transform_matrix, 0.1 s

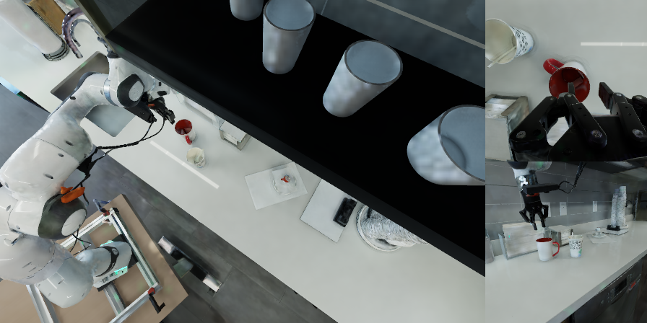R 611 303 191, 1 -16 -99, -29 94 -16, 41. Camera 593 -266 982, 19 23 -95, 78 -63 0
matrix: -0.956 -0.295 0.008 0.611 -0.292 0.943 -0.162 0.303 0.041 -0.157 -0.987 0.191; gripper: 0.041

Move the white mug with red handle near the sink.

matrix: -0.956 -0.293 0.015 0.623 -0.293 0.949 -0.117 0.311 0.020 -0.117 -0.993 0.163; gripper: 0.040
